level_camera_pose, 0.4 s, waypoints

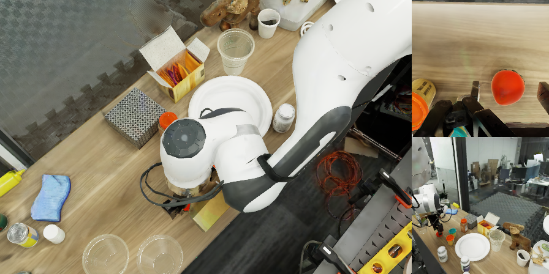R -35 941 263, 1 100 -2, -70 -1 -72, 64. Camera 989, 0 91 41, 100 0 0
R491735316501600498430499428064

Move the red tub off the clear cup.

R489739316500600500429500429064
